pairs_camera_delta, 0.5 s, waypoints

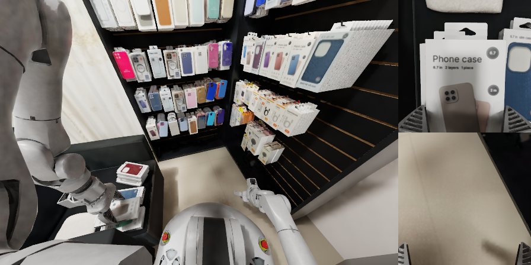R 319 431 806, 7 39 92, 100 2 -8, 119. L -369 356 521, 4 77 63, -21 -61 76, 86. Base. Head 4 39. Camera 683, -5 -78 -62

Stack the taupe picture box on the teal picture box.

R: position x=+0 y=+0 z=+0 | L: position x=+8 y=+47 z=+8 rotation rx=-0.9 ry=+0.3 rz=-0.3 grip=-5
